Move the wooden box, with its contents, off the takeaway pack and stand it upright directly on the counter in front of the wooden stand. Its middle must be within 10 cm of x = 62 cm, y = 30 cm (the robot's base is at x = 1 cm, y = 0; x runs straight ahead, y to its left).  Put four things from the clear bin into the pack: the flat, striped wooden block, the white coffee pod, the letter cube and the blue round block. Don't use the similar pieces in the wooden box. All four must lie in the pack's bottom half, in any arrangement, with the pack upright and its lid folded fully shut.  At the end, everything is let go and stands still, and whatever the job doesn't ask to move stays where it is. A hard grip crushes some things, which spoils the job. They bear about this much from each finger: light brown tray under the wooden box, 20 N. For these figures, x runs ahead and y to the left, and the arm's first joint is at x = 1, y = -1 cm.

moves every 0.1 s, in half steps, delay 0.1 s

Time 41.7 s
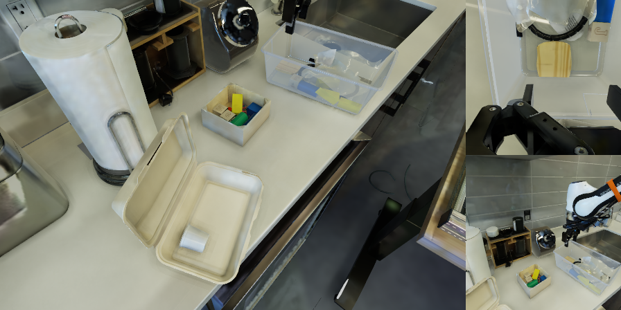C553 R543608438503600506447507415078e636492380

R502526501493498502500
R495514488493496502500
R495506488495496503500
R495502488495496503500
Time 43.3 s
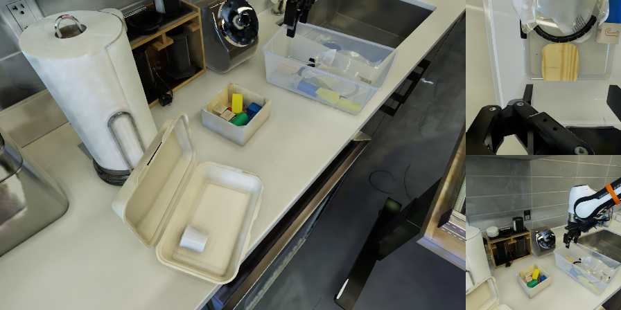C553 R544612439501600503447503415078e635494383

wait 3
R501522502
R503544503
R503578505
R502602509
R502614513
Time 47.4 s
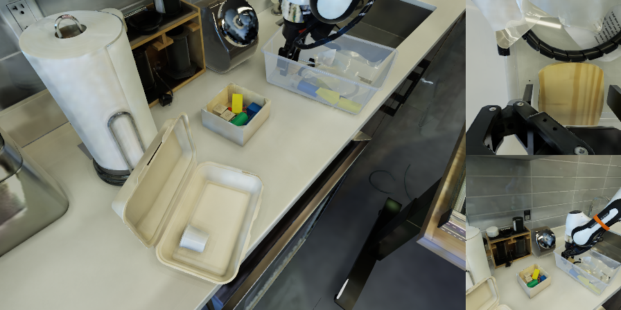C553 R543644439502600503447504415078e625507393

R503500497500500500460
R504500499500500500460
R508506502500500500460
R508508502500500500460
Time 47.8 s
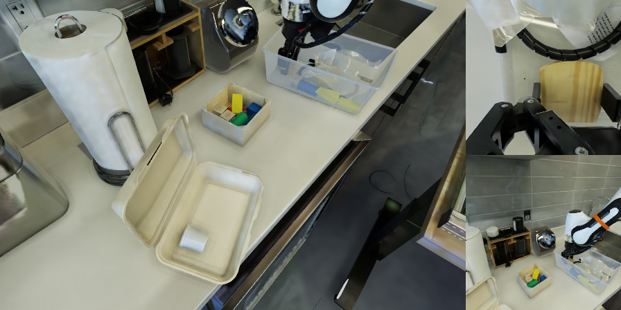C553 R543643439502600503448504415064e625507393

R508508502500500500460
R508508502500500500460
R508508502
R508508502
R508508502
R508508502
R512486495
R514466489
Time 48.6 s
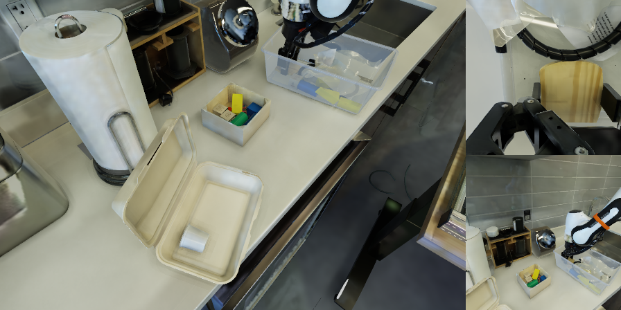C553 R543643439502600503448504415064e625506392

R518422482
R516378480
R513332477
R510302472
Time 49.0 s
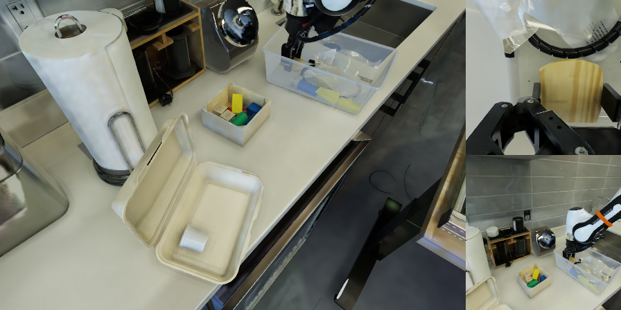C553 R545636438504600503448505415064e628502390

R498312437498498506490
R487336404498494506490
R466396363496490505490
R452450338496488505490
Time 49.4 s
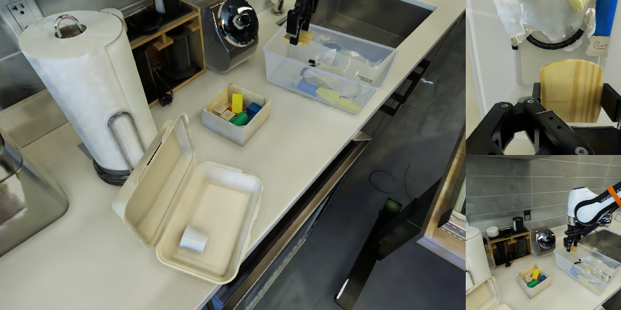C553 R545612431504600504448506415064e635492380

R440488324494490505490
R434506322494492505490
R431508325496492507490
R425504332496492507490
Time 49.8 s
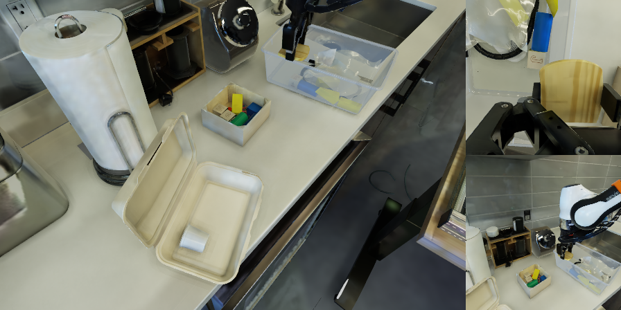C553 R538610406505600503453505412064e636489372

R420504334497492510490
R417508336497492510490
R413510337497492510490
R406510339497492510490
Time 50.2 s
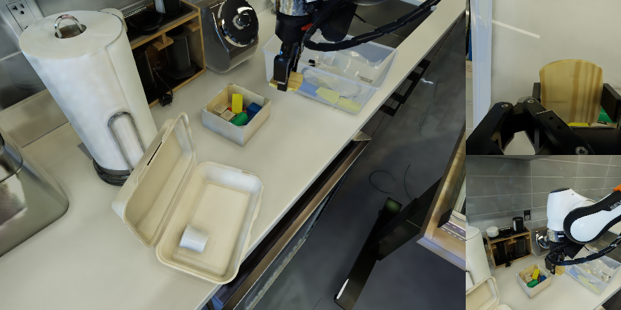C553 R530612380505600502458504409064e632490367

R400510339497492510490
R398510338497492510490
R396512336496492507490
R399512334496492507490
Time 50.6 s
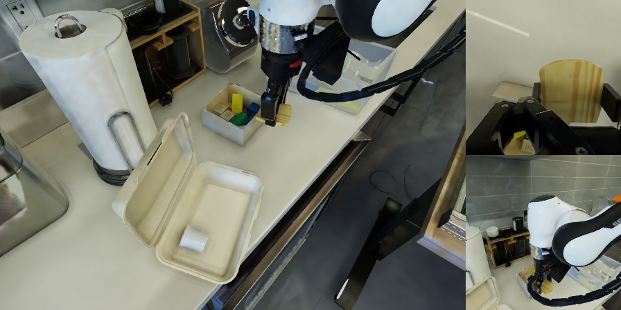C553 R520614353502600502463503407064e623494363

R399514334496492505490
R401514335497492503490
R402532352497494503490
R401550369497496503490
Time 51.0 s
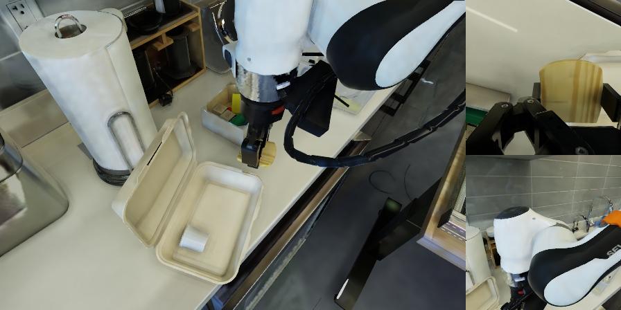C553 R511617332501600502467502405064e615500359

R413560407
R421564441
R440542472
R451518488
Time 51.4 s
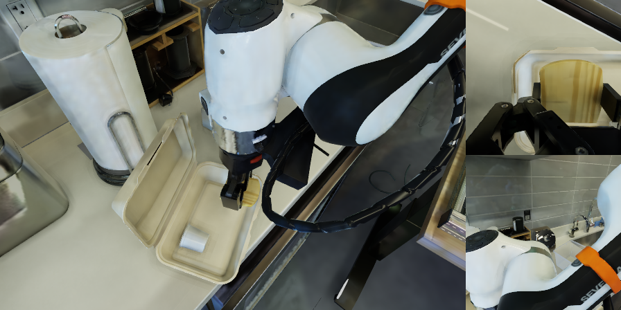C553 R504626318501600501469501405064e605510354

R462498493
R469486493
R473484492
R478486491
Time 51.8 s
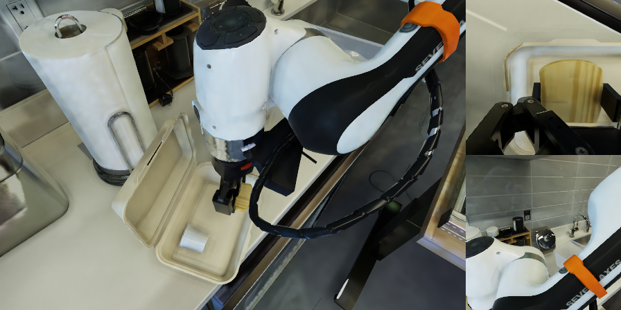C553 R501629317501600500469501405064e602514354

R481490492
R489496495
R494502498
R498504501
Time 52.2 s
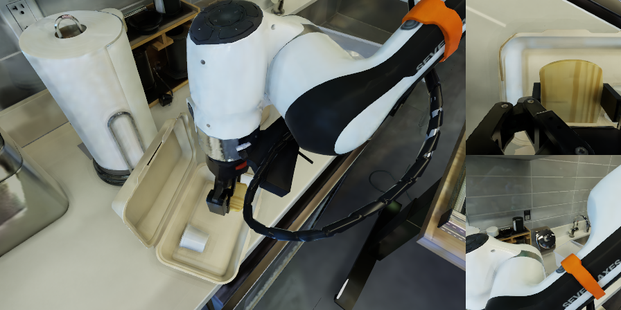C553 R498627316500600501469501405064e602514353

hold
hold
hold
hold
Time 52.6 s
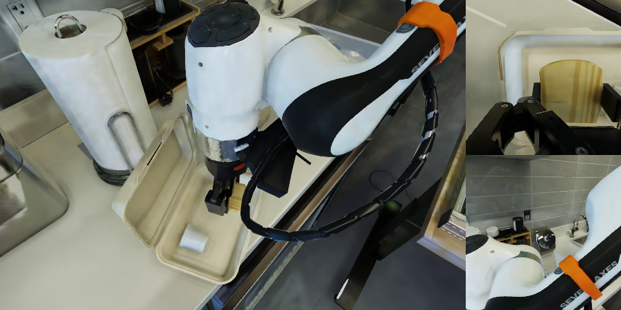C553 R498628317500600501468501405064e601515353

R502498499
R502498499
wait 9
R499516498
R496534499
R492558498
R486578498
R482582499
R477578501
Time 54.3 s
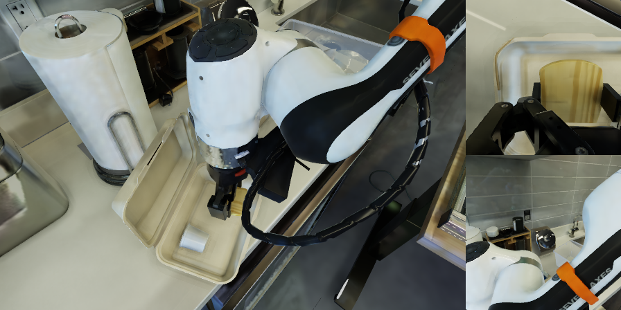C553 R499633316502600500468501405064e600517353

R474564503
R472552502
R472534502
R475522501503498505490
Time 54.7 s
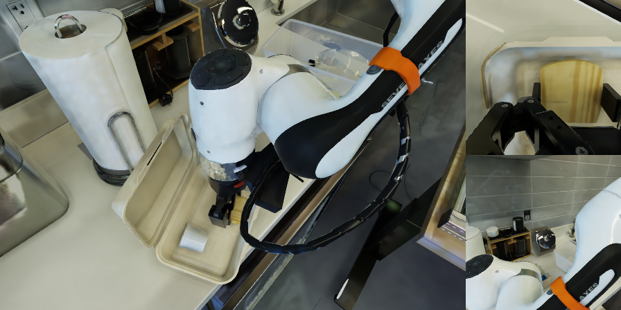C553 R499642316502600499468500405064e597521353

R479516502503498505514
R480514503503498505513
R480512503503498505513
R480512503503498505507
